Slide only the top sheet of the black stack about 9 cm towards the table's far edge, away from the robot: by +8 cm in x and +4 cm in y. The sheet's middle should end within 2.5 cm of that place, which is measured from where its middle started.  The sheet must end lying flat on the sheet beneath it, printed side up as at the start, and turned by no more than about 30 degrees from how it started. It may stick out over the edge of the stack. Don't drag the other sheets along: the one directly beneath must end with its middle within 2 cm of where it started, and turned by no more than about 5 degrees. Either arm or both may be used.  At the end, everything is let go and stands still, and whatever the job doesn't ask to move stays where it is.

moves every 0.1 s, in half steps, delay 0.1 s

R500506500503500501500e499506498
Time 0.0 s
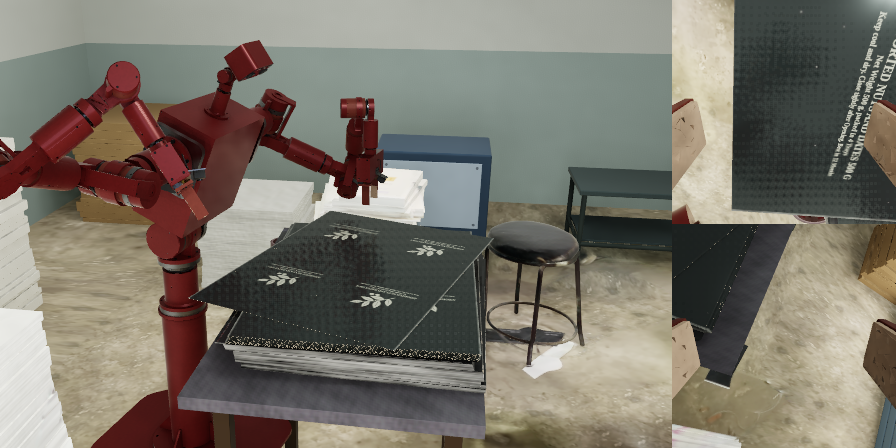C520 R436624590552583480520466408074e350597562 L528682794501600497466498406074e516665837

R497522503508496505500e500518494
R495546508518492508500e497538491
R493568515528492513500e493556488
R487582524538490516500e491572488
R481594535546488515500e481592494
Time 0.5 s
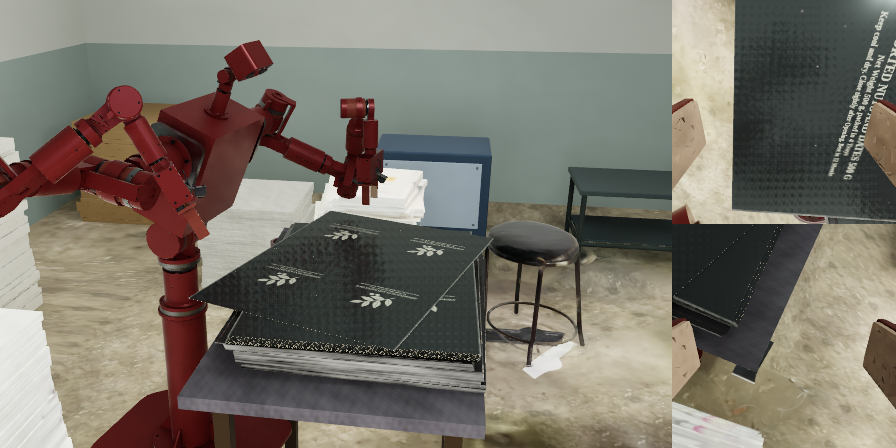C520 R434638593545589503528489405074e347609562 L528682794501600497466498406074e516665837

R476602545554488514500e472602504
R469604556560490514500e460610519
R461602567567494514500e449610535
R458594577569498509500e439610554
R456580584572504504500e427602575
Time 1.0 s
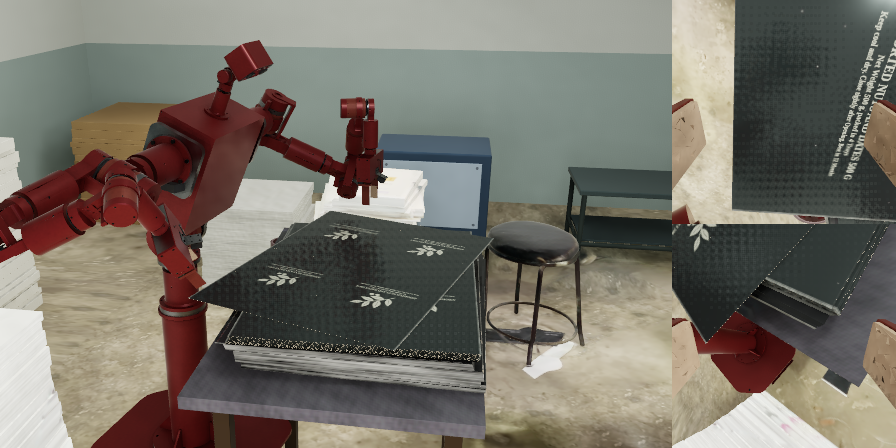C520 R426665610533575557534547418074e336636570 L528682794501600497466498406074e516665837

R455570587573512503500e420590597
R457558586571520502500e417570613
R458546583566528502500e415550629
R460538578564534500500e417528642
R465530568558540500500e425506646
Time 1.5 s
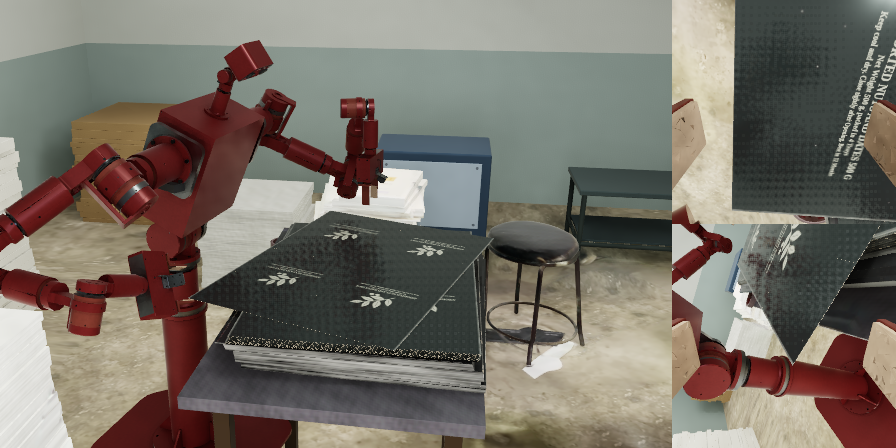C520 R414680632549526583522589459074e315653600 L528682794501600497466498406074e516665837

R467526561550544503500e437484648
R471522555542546504500e448468644
R475518547536546506500e462458635
R477516542531544508500e475454626
R480516533524538508500e486452607
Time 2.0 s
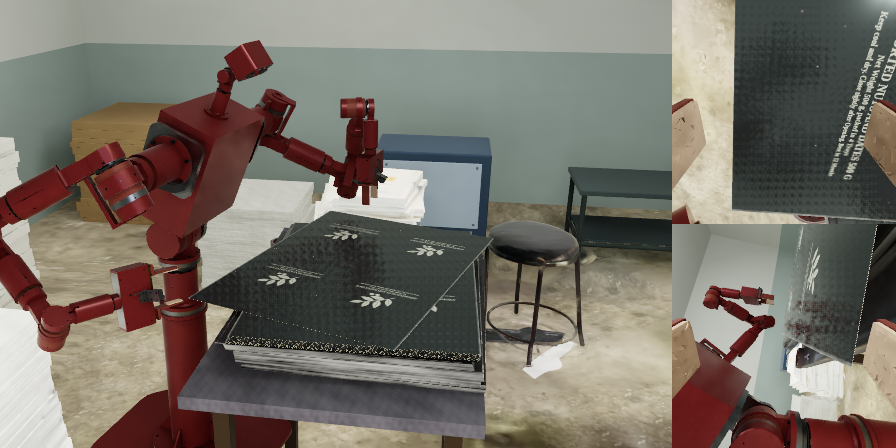C520 R407686646581500559507599489074e302647637 L528682794501600497466498406074e516665837

R482514528518534508500e494454589
R487510522513528508500e499458573
R490506514511520507500e501470551
R495502508506510504500e501482527
R498500505e501494508
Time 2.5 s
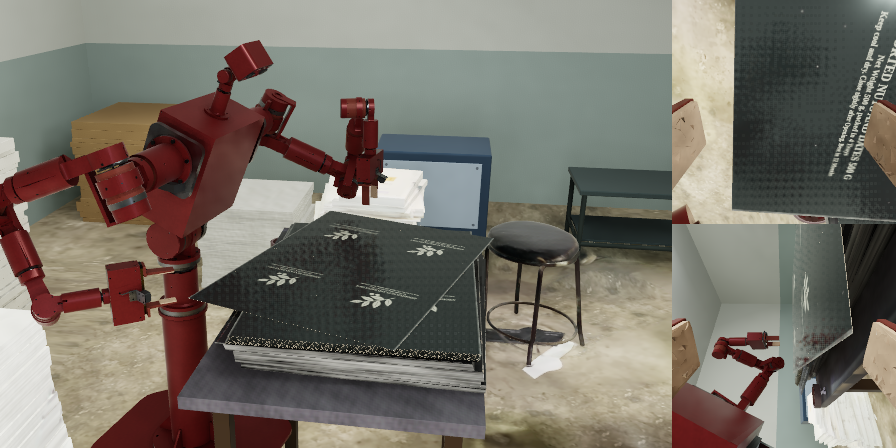C520 R404689651592500538500600501074e301638656 L528682794501600497466498406074e516665837

hold
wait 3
R502506499
R503514501
R505520502
R507524502
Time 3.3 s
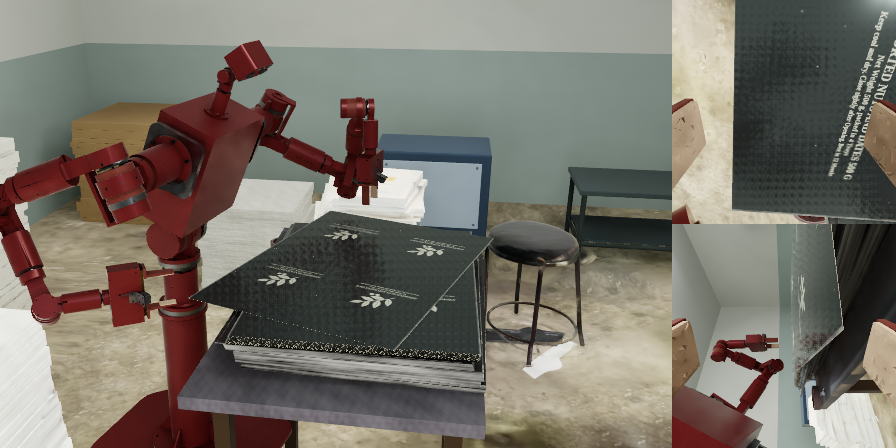C520 R404691652592500538499600501074e301639657 L528682794501600497466498406074e516665837

R510524503499500498475
R512524504499500498475
R515522505500500500476
R517518507500500500481
R520512510500500500492
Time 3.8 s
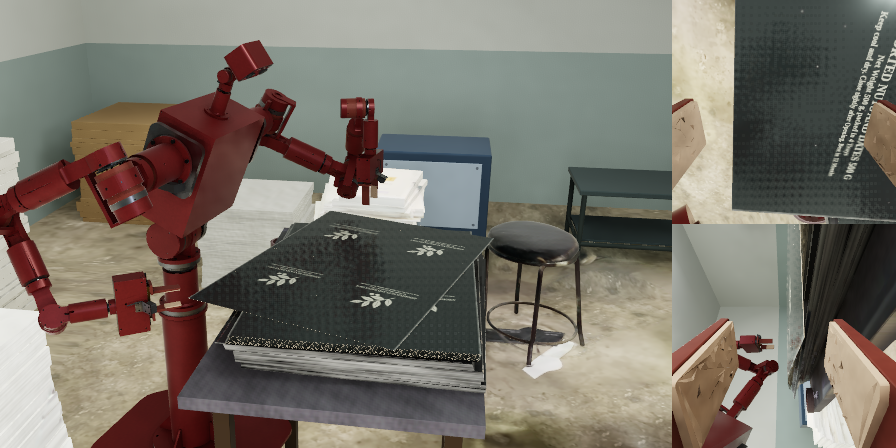C520 R407698653592500538500600501034e303646657 L528682794501600497466498406074e516665837

R523506511
R525502510
R527500509
R525500510
R525500510
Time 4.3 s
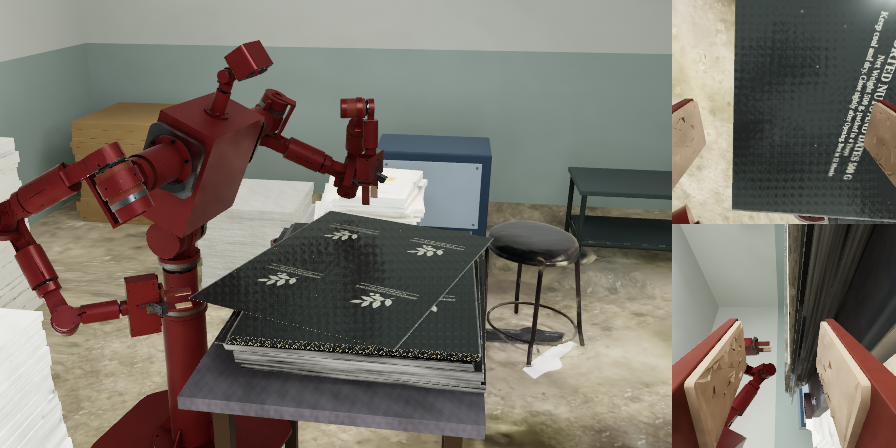C520 R414699656593500538499600501031e305650658 L528682794501600497466498406074e516665837

R525500510
R525498510
R522498509
R520500508
R515500507
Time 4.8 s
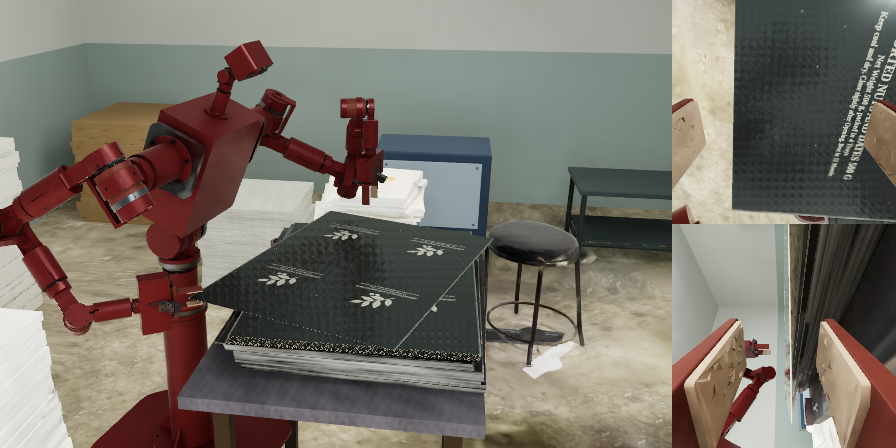C520 R420699658592500538499600501031e306653659 L528682794501600497466498406074e516665837

R510498505
R505498502500500500469
R501500502500500500469
R500500500500500500491
R500500500500500500491
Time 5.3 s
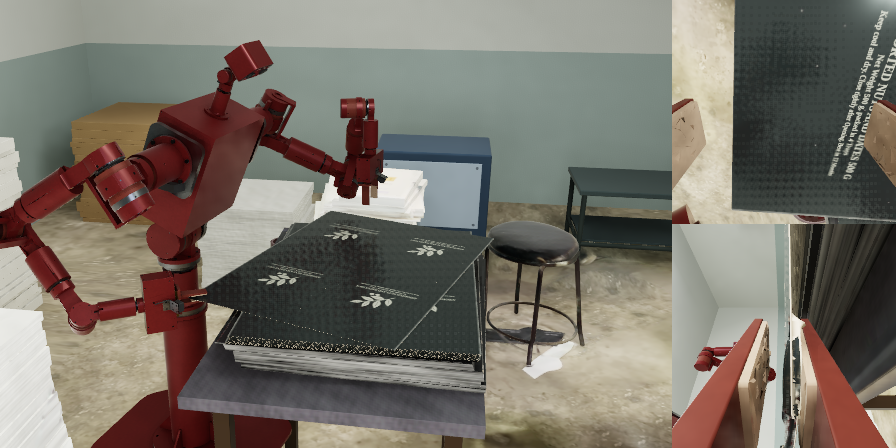C520 R421699659593500538499600501010e307654660 L528682794501600497466498406074e516665837

R500500500500500500491
R500494500
R500488500
R500482500501500497491
R500474500
R500472500501500496491
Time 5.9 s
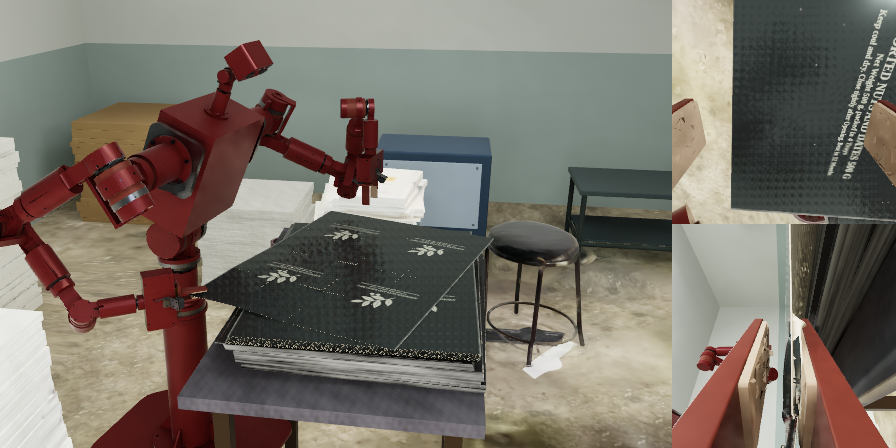C520 R422695659593499538501600501010e306652660 L528682794501600497466498406074e516665837

R500474500502500495491
R500480500
R500480500501500497491
R500474500502500495491
R498480501
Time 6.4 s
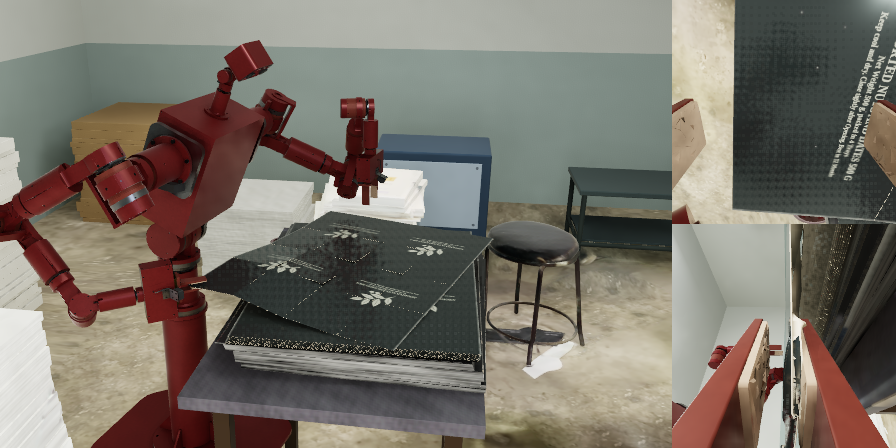C520 R422689659592495538505600502010e305650661 L528682794501600497466498406074e516665837

R498492501
hold
hold
hold
R506500498
R511500496
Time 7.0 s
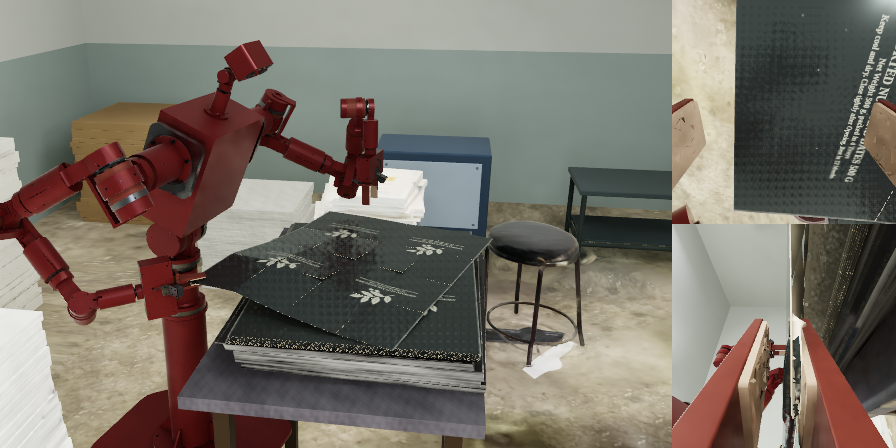C520 R422688659592494538505600503010e305650660 L528682794501600497466498406074e516665837

R518500496
R524500496
R525500493
R523500494
R523500494
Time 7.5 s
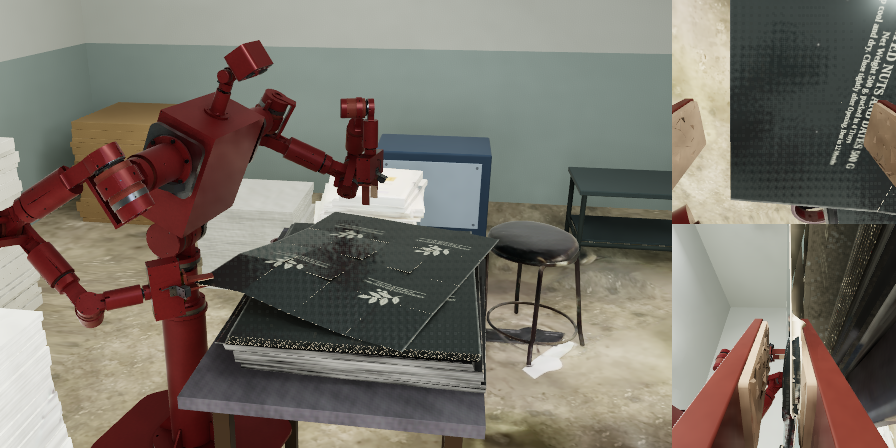C520 R427687657592494538505600503010e307655659 L528682794501600497466498406074e516665837

R526500495
R526500495
R523500494
R525500493
R523500494
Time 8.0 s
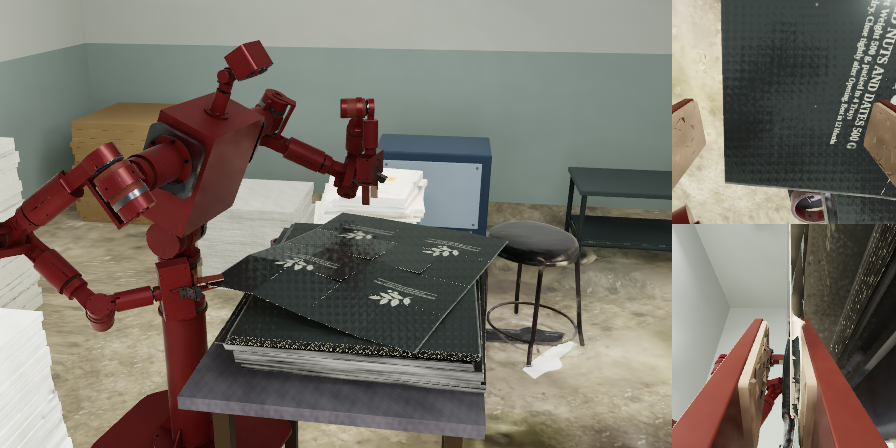C520 R434688656592494538505600503010e309660657 L528682794501600497466498406074e516665837

R514500497
R514500497
R518500496
R516500496
R514502497
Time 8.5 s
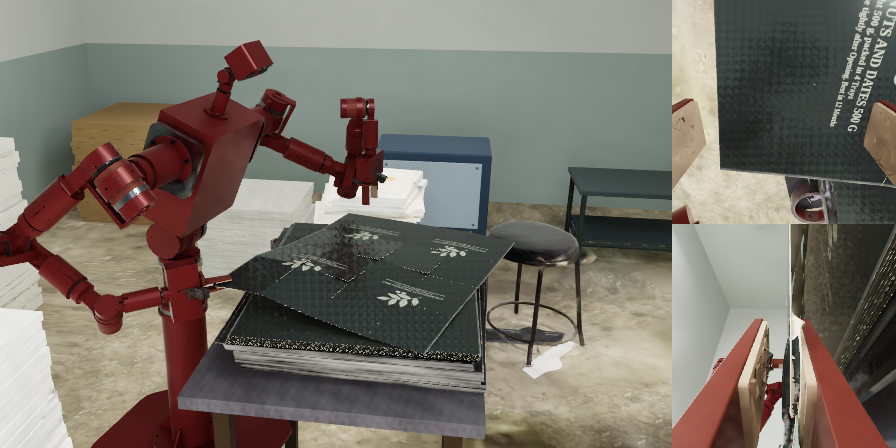C520 R438688655592494538505600503010e311665655 L528682794501600497466498406074e516665837

R514502497
R511502496
R509502497
R510502498
R510504498
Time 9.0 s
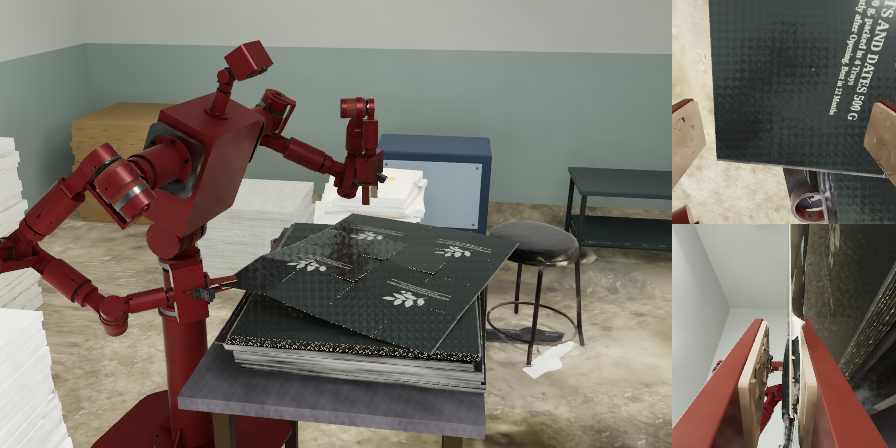C520 R442687654592494538505600503010e313668653 L528682794501600497466498406074e516665837

R508504497
R508504497
R508504497499500503491
R506502498
Re507506508
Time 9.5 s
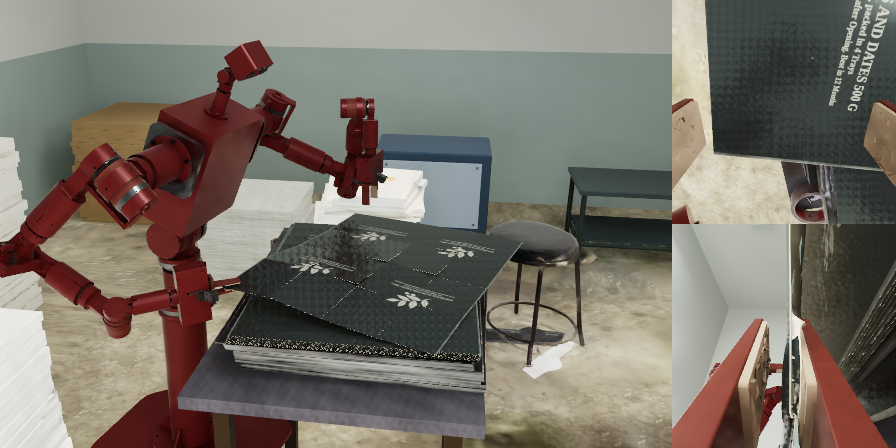C520 R443689654592495538504600503010e314670653 L528682794501600497466498406074e516665837

R502504499e508506510
R502506499
R502504499
R502504499
R502506499
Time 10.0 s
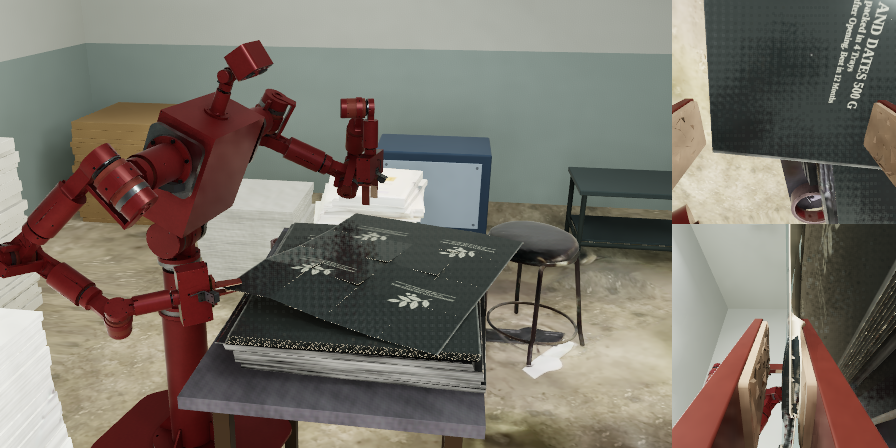C520 R444689654592495538504600503010e315670653 L528682794501600497466498406074e516665837

R500506500
R500504500499500503491
R502504499
R500504500
R500504500
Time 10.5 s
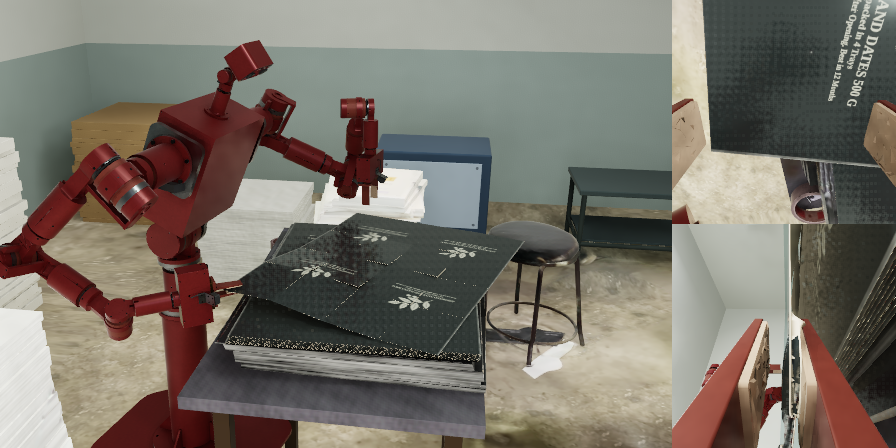C520 R444691654592496538503600502010e315671653 L528682794501600497466498406074e516665837

R500506500
R500506500
hold
hold
hold
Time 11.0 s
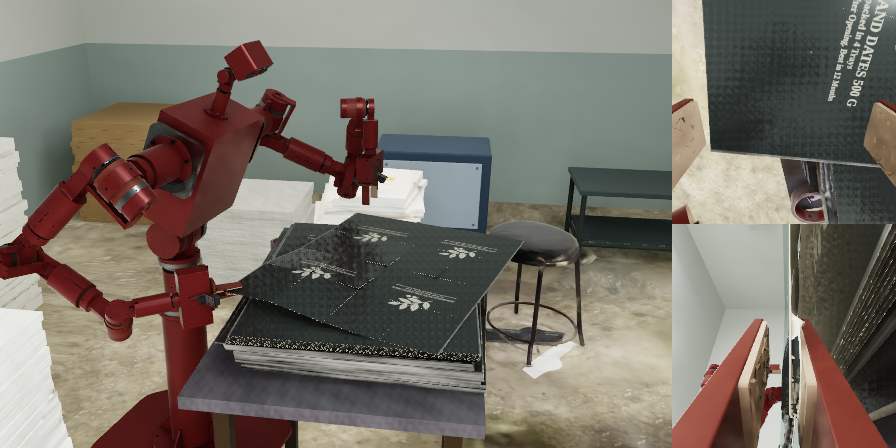C520 R444692654592497538503600502010e315671653 L528682794501600497466498406074e516665837

hold
R500500500498500501514
R500500500500500500509
hold
hold
hold
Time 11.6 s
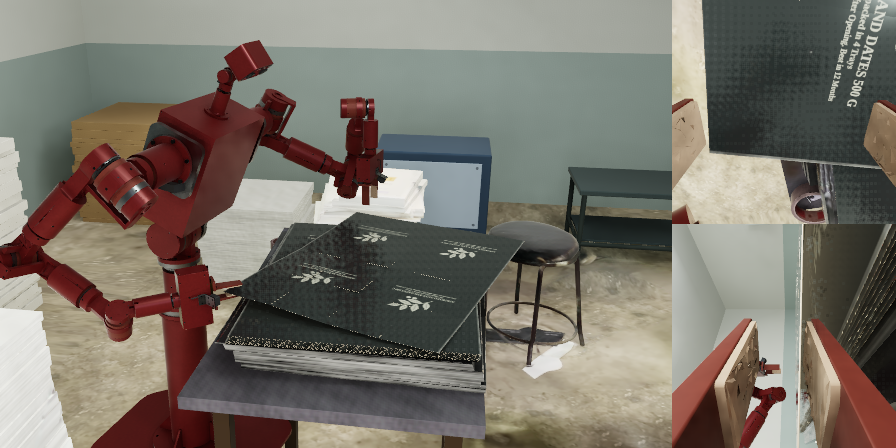C520 R444692653592497538503600502019e315671653 L528682794501600497466498406074e516665837

hold
hold
R495508498499500503500
R490516495
R485518495499500503500
R482518492
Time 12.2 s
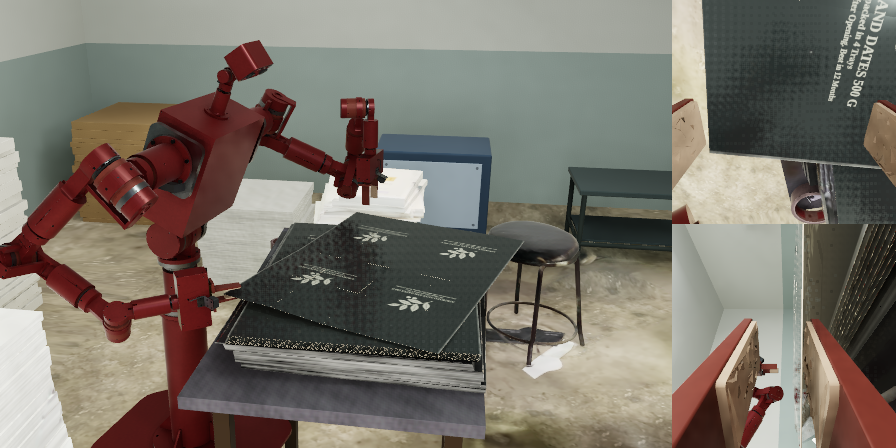C520 R442694653592498538502600502018e315670653 L528682794501600497466498406074e516665837

R488510496
R488510496499500503500
R482516492
R487512494
R488502496
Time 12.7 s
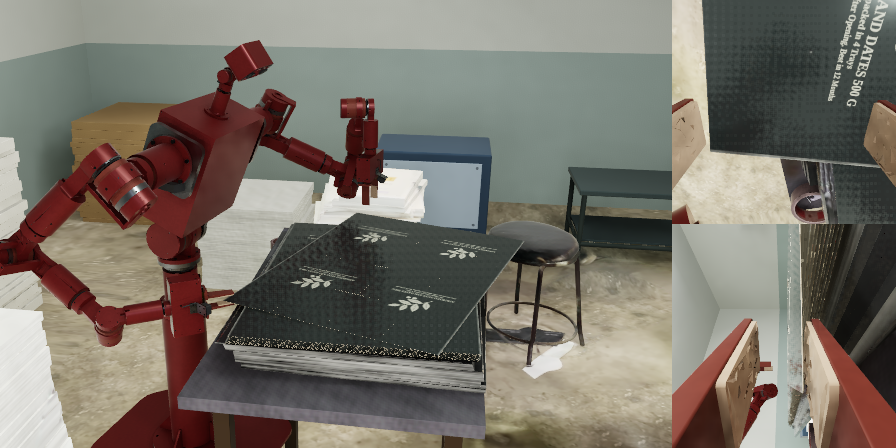C520 R439697651592499538500600501018e313668653 L528682794501600497466498406074e516665837

R482500492
R480502490
R480500490
R480500492
R478500493
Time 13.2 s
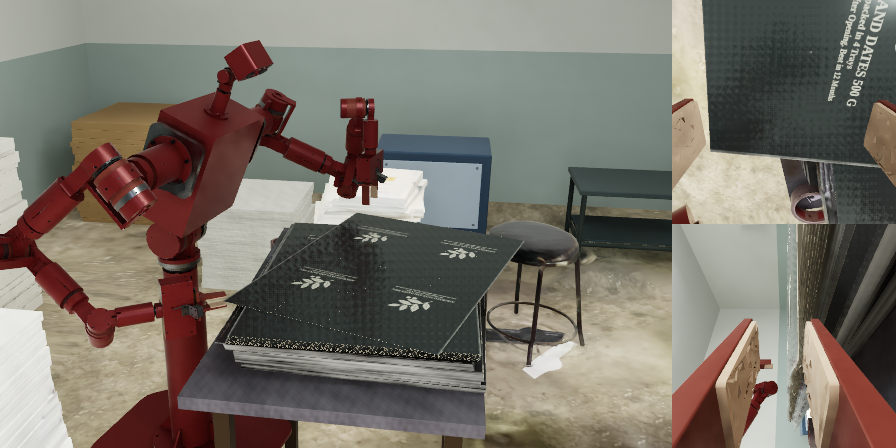C520 R433697649592499538500600501018e311665653 L528682794501600497466498406074e516665837

R478498491501500502515
R480496490501500502515
R485496493
R485490495500500500515
R483482493500500500515
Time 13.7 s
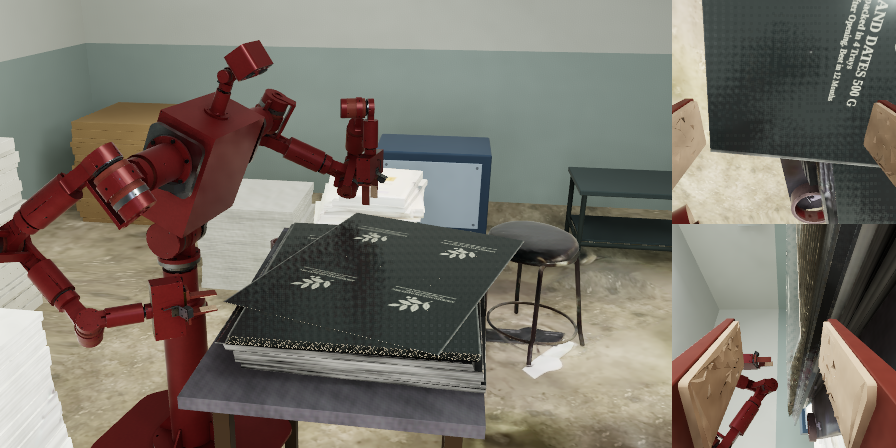C520 R428696647593500538499600501045e309661652 L528682794501600497466498406074e516665837

R490490495
R496486499500500500514
R495476498500500500514
R497484497
R500484500500500500512
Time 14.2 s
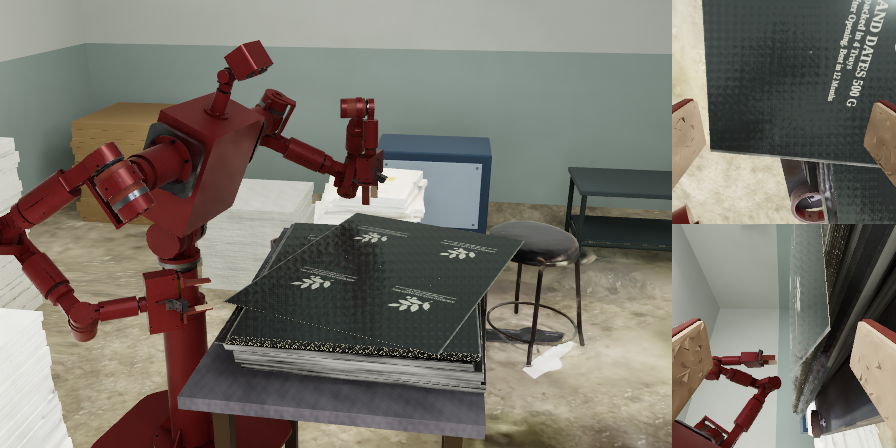C520 R426692646592500538500600500062e306657652 L528682794501600497466498406074e516665837

R500474500500500500512
R498478501
R498492501
hold
hold
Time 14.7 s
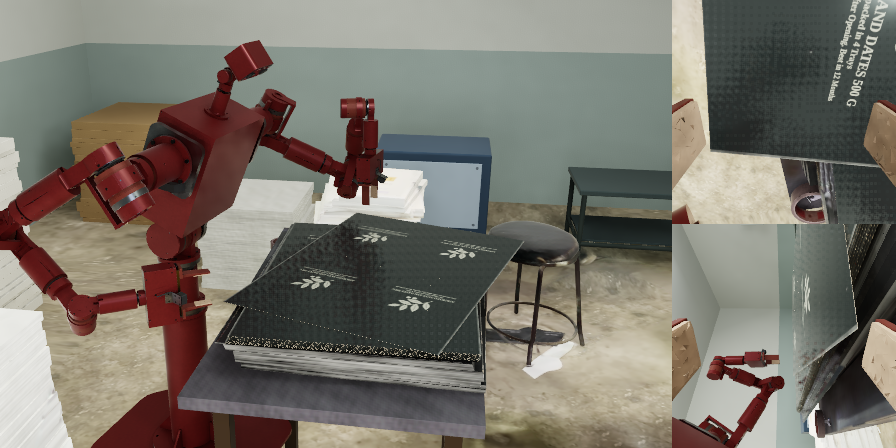C520 R426688646592500538500600500074e305655652 L528682794501600497466498406074e516665837

hold
hold
hold
hold
hold
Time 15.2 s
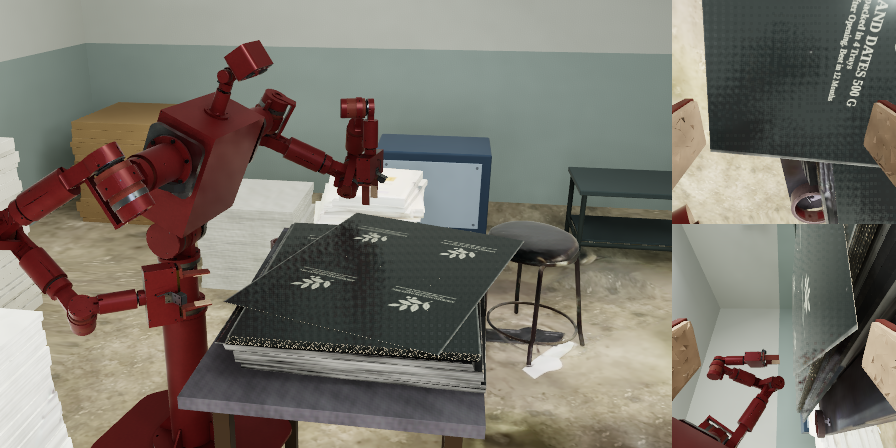C520 R426688646592500538500600500074e305655652 L528682794501600497466498406074e516665837

hold
hold
hold
hold
hold
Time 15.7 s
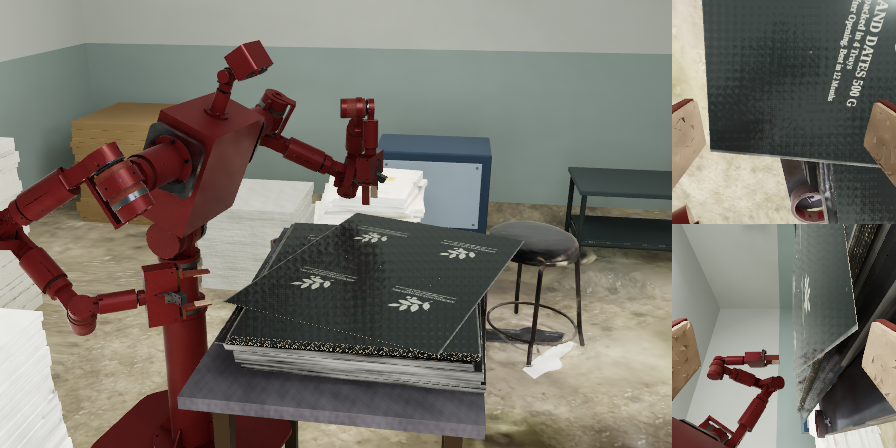C520 R426688646592500538500600500074e305655652 L528682794501600497466498406074e516665837

done
